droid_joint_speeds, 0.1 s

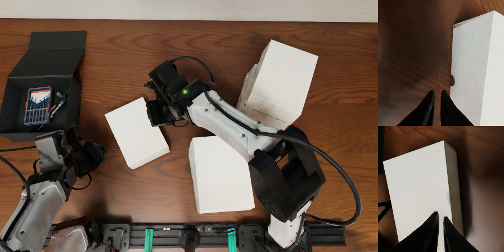R joints 40 116 86 -36 -19 26, 331 95 93, 8 48 -87, 36 -83 -43, 3. L joints 16 67 18 -14 25 -26, 241 250 40, 52 -28 -81, 42 -74 53, 5. Camera 66 13 790, 33 -3 -94, 1 -100 3

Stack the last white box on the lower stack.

[-0.36, -0.03, -0.10, -0.05, -0.32, -0.28, 0.96, 0.00, 0.00, 0.00, 0.00, 0.00, 0.00, 0.95]
